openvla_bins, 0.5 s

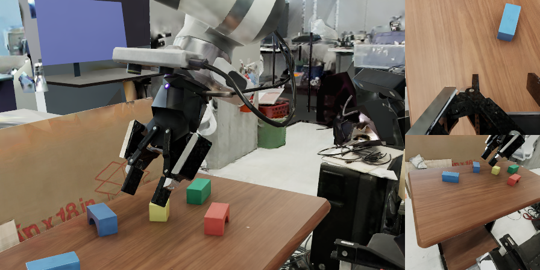R -79 80 605, -37 91 -20, -73 -15 67, 60. Camera 315, 0 -97 -24

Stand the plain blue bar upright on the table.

110 143 117 112 144 152 174
